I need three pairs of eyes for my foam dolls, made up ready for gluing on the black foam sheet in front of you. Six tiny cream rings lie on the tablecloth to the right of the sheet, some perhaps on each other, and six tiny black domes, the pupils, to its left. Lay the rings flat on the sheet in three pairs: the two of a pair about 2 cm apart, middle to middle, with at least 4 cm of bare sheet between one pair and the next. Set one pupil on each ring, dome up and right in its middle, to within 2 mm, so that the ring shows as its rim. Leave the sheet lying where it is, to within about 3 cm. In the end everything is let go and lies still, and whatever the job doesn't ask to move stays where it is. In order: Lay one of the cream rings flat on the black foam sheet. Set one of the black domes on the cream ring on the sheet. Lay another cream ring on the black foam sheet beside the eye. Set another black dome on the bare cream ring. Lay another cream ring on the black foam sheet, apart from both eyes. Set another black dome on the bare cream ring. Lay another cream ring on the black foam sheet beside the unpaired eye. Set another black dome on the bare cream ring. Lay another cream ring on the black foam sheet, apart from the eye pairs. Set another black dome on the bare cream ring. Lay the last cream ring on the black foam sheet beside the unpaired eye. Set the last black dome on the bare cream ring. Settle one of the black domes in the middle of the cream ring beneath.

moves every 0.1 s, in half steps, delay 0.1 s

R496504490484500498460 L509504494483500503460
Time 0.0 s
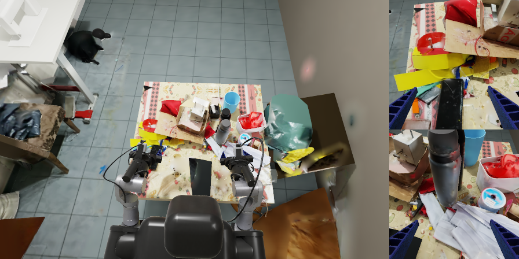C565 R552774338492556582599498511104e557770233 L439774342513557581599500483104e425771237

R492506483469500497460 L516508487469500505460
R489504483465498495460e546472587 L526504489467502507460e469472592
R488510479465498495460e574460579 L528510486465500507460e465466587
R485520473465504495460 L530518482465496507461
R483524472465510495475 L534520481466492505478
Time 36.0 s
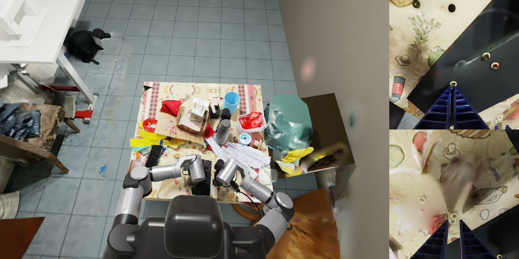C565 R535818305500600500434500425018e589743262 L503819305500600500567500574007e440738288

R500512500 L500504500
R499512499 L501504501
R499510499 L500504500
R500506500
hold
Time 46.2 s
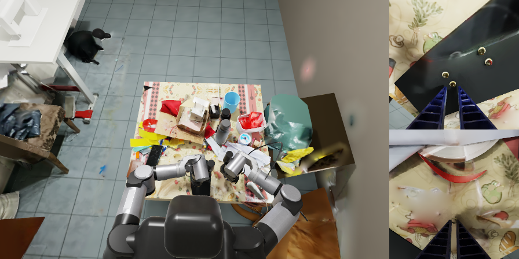C565 R547819308500600500569500427009e594730268 L507817306500600500554500584019e444735289

R462480490 L463488528500510500500
R445484481 L456494532500510500500
R437486475 L454496531499510499500
R456490484 L470498521
R456494487 L476502515500504500500
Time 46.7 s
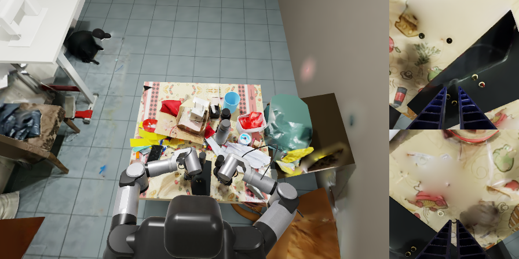C565 R536815303500600500568500427009e590731270 L497815313500600500561500579019e436732291

R444496479 L473504518500506500500
R435494474 L467506521500506500500
R440494475e463528511 L473506518499506499500
R435498474e456530512 L476506515499506499500
R431498472 L476506515
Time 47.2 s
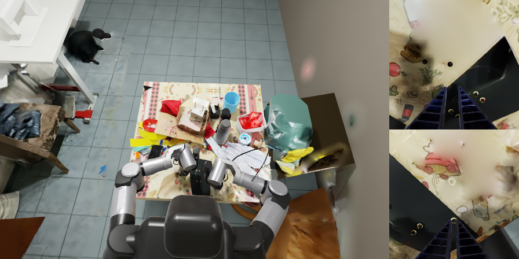C565 R522815297500600500569500427009e583736274 L490816318500600500566500575019e432732291

R440502475 L480508511500504500500
R447504480 L486510508500506500500
R458504482 L490508504500506500500
R468502487 L490508504
R475504491 L493508501499504501500
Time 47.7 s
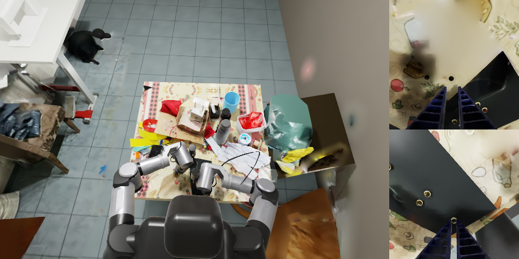C565 R508816291500600500569500427009e573741276 L486817321500600501569499572019e430732291

R482508496 L496508499497506500500
R486508497e486494511 L499508499
R486506497e490490513 L499506499500504500500
R489504497 L500506497
R493502498 L500504497
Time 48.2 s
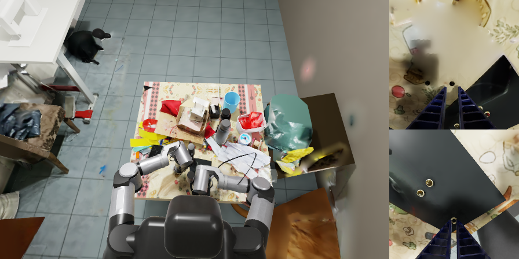C565 R504818289500600500569500427009e570741278 L485819322500600500572500569019e430732291

R496504501 L500508497
R497508503 L500514497
R499510501 L501516496
R499508501 L500512497
L500506497
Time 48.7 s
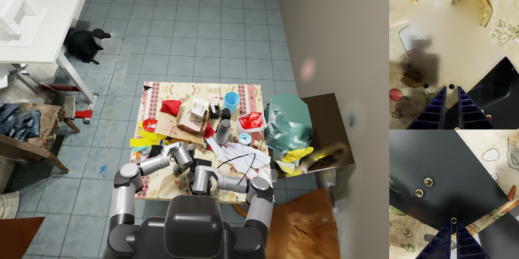C565 R504820289500600500569500427009e569742278 L485821322500600500572500569019e430733291

L500504497
L501502496
L500502497
L500502497
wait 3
R500498500500500500509 L500502497500500500489
R500498500500500500509 L500502497500500500489
R500500500500500500506 L499502499500500500495
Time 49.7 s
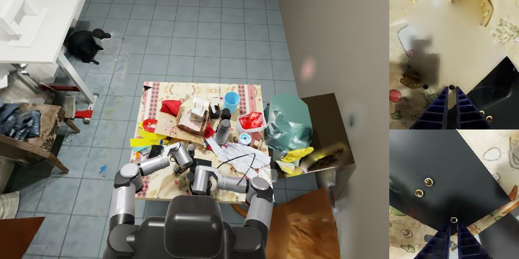C565 R504820289500600500569500427014e569742278 L485821322500600501573500569011e430733291

hold
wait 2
R500492500 L499494499
R500484500 L499486499
R515476510 L500484500500496500500
R529474519 L503484503500490500500
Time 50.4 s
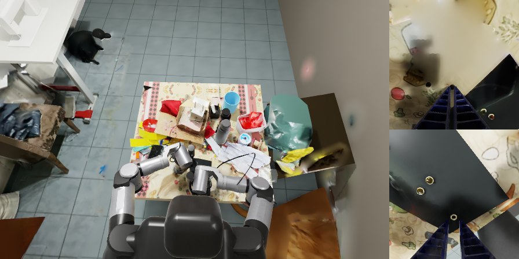C565 R504818289500600500569500428017e570741278 L485820321500600500572500569007e430733291

R546480530 L507484496500488500500
R556488535 L510484490501490499500
R545492529 L509486492501494499500
R543498527 L513488479500494500500
R553500532 L522488465500492500500
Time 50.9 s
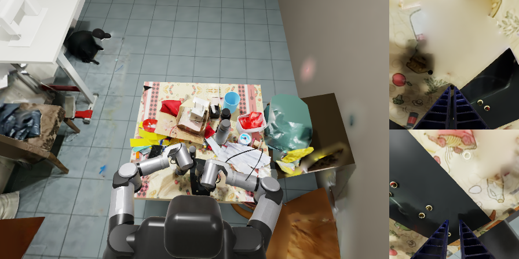C565 R515814296500600501569500428017e578736277 L487817318500600500566500575007e429732291

R549500528 L522490468501494499500
R538502522 L525494459500494500500
R536504523 L530496445500492500500
R539506523 L535496444
R531506517 L532498444500496500500
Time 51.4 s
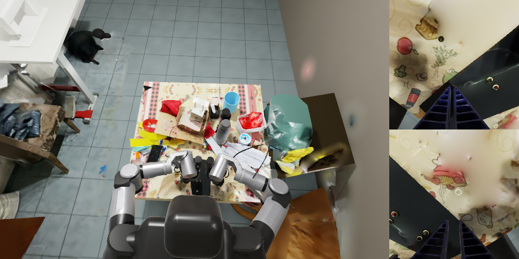C565 R527815303500600501569500428017e584733275 L494815307500600500560500580007e430734290

R522506512 L532500447500494500500e519526488
R515504510 L528502451500496500500e519526488
R514504509 L525500462500496500500
R508502506 L512500480
R506504503 L507504485500496500500
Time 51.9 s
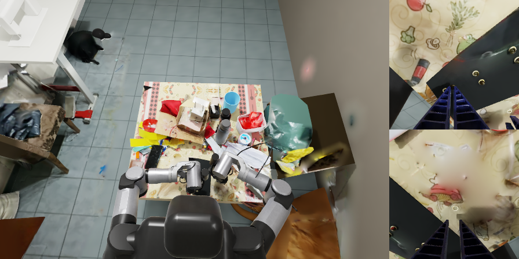C565 R532816306500600501569500428017e586732274 L501815296500600500556500583007e435738288

R504504501 L509508483
R504504501 L510508482500496500500
R506504503 L509504486
R504502501 L506504489
R504502501 L504504490500498500500
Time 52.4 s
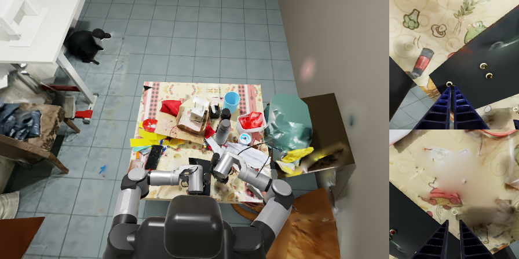C565 R533817307500600501569500428017e587732274 L503817292500600501553500585007e437740287

R504502501 L503504492e504492504
R503504500 L503506494e503490506
R503506500 L500508503
R503504500 L499506504
L499502504
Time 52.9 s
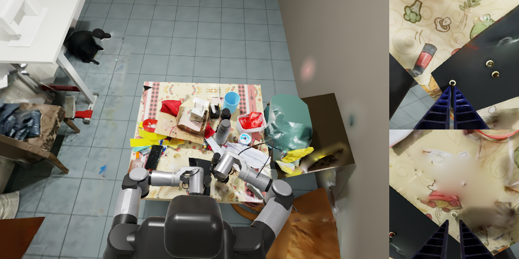C565 R533817307500600501569501428017e587732273 L504819290500600500553500585007e437740287

hold
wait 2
R500506500 L499502501
R500510500
R500512500 L499504501
R500514500 L499504501
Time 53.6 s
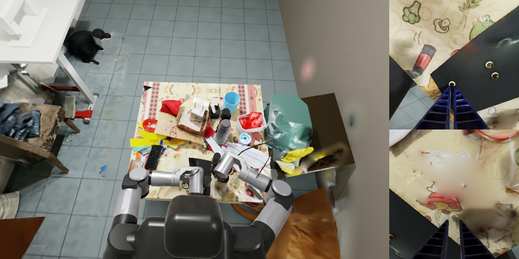C565 R533818307500600501569501427017e587733273 L504819290500600500553500585007e437740287

R500514500 L497504500
R499510499 L499504499
R499504499
hold
hold
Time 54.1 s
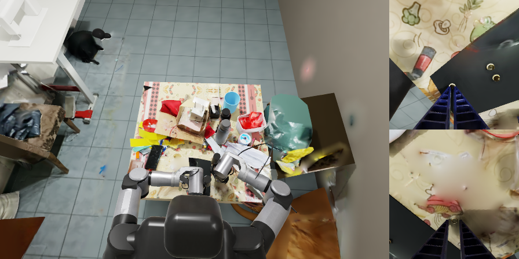C565 R533821308500600500569501427017e586734273 L503820290500600501553500585007e437740287

hold
R501502499500500500490 L500500500500500500512
R501500499500500500490 L500500500500500500512
L500500500500500500507
hold
hold
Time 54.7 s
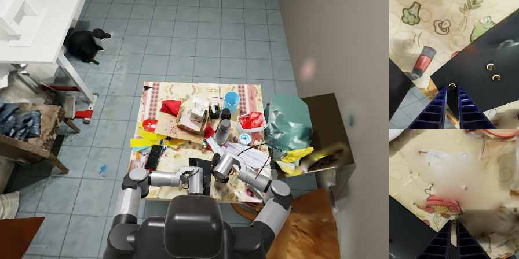C565 R533821307500600500569501427009e586734273 L503820290500600501553500585018e437740287

hold
R500492500 L500492500
R500484500 L500484500
R493480498 L486478517500506500500
R487478496 L471476534500512500500
R478482488 L457482548500510500500
R471486484 L454488550501508499500
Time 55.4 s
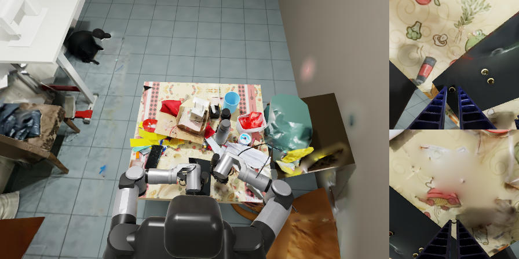C565 R532817306500600500569500427009e586733273 L499816294500600500558500582018e433737288

R468488481 L451492553501506499500
R461490474 L451496550500508500500
R452492468 L451500553500508500500
R450494465 L454502550500508500500
R451500467 L460504545501506501500
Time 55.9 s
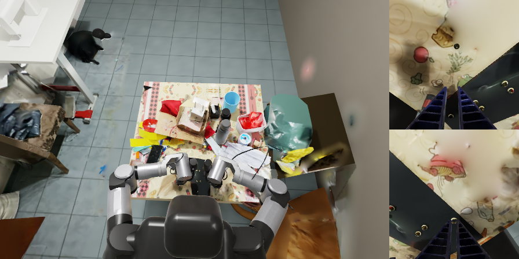C565 R522815299500600500568500427009e583734275 L486816307500600500565500576018e424733289

R454502467 L468506534501506499500e483504494
R461502471 L476506527501506499500e487506493
R469502480 L481506518500504500500
R478506486 L490506513500506500500
R482510487 L494506508
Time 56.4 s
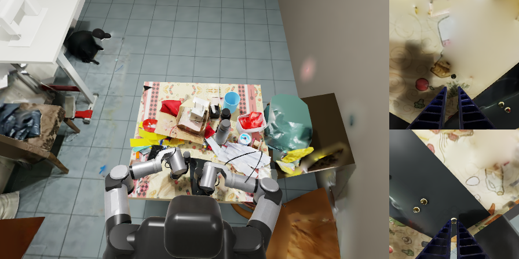C565 R512816292500600500569500427009e577738276 L479818314500600501570500572018e420733289

R485510490 L494506506500504500500
R487508490 L494506503500506500500
R490506493 L496506501
R494506494 L497504503
R497508497 L499508501
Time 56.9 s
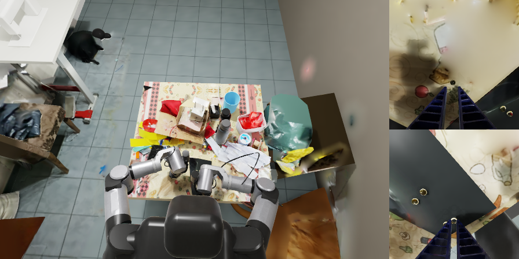C565 R509817290500600501569501428009e574740277 L478819315500600501572499569018e420733288

R499512499 L500510500
R499514499 L500512500
R500510500 L500508500
R500504500 L500504500
hold
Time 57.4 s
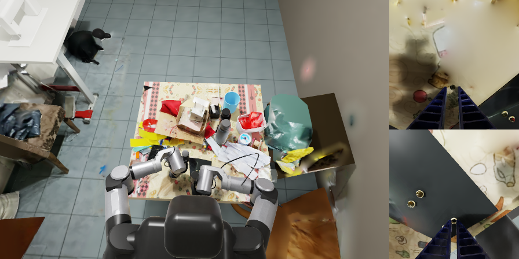C565 R509819290500600500569500427009e574741276 L478821316500600501572499569018e420734288

hold
hold
R497500500500500500509 L500502497500502500489
R499500499500500500509 L500502497500502500489
R500500500500500500506 L500502500500500500495
L500500500
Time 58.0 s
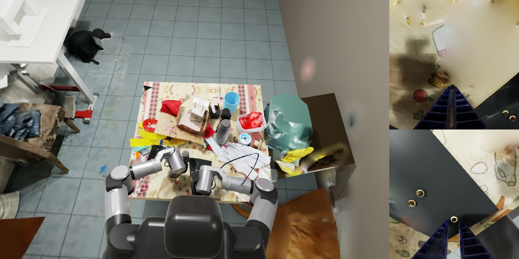C565 R509820290500600500569500427017e574741276 L478821315500600501573499569007e420734288

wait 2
R500492500 L500492500
R500484500 L500484500
R510476502 L503480497
R518472502 L509478497
R535470502500500500518 L523480486
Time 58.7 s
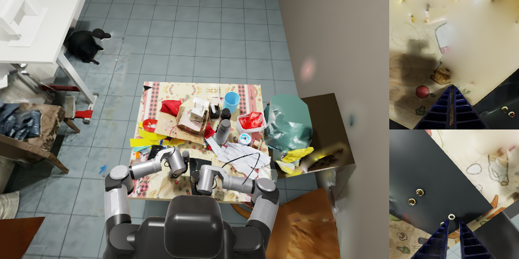C565 R510817289500600500569500427017e576739276 L478819314500600501572500569007e420734288

R549468502500500500518 L536480476
R561470499500500500510 L550482465
R561474497 L553486460
R542482498 L541490468
R538484499 L541494468
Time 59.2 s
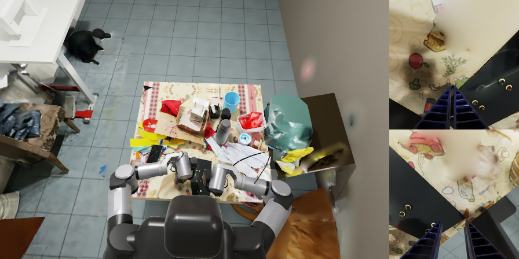C565 R524810289501600500569500427035e588733272 L488815307500600500572500569007e426734289

R547482499 L550496462
R551482501 L556494457
R550484499 L553498460e544518493
R548486498 L549500461e545518492
R542488498 L543502464
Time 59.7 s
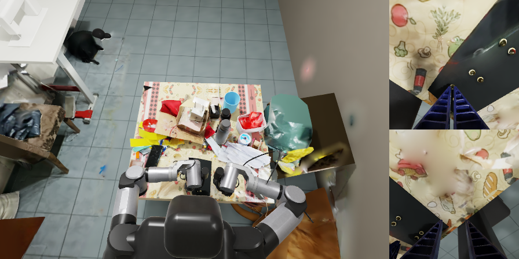C565 R537806289500600500569500428035e597726266 L501815296500600501572499569007e435737289

R521492499 L521502482
R520494500 L514504489
R524492499 L514506492
R527492499 L516506487
R520494500 L513504493e513490504
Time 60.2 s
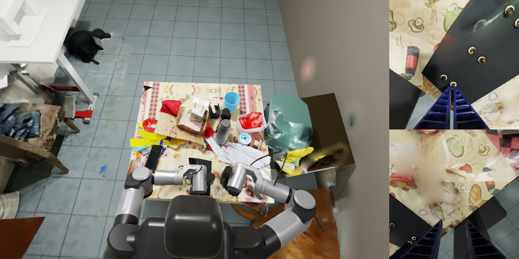C565 R545804289500600500569500427035e603721261 L507817291500600501572500569007e441739287

R511496500 L509502494e510488507
R508498500 L503500500
R508498500 L501502501
R510496499 L501502501
R510496499 L500502500
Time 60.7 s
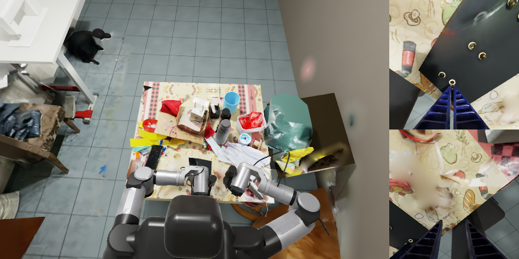C565 R549803289500600500569500427035e605718259 L509818290500600501572500569007e443738288

R508498500 L500502500
R508498500 L500504500
R504498501
Le503490506
Le503490506
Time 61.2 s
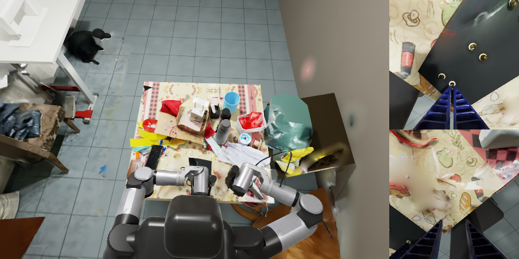C565 R551803288500600500569500427035e606717257 L509819290500600501572500569007e443738288

L500496506
hold
hold
hold
hold
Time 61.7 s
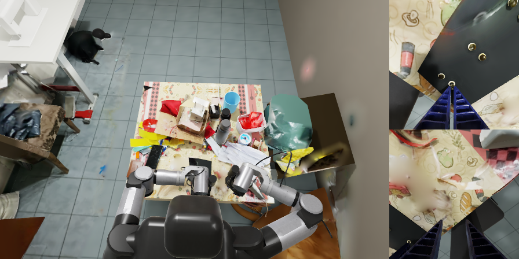C565 R551803289500600500569500427035e606717257 L509818290500600501572499569007e443737288

hold
hold
L499506499
L497508500
L497506500
L499504499
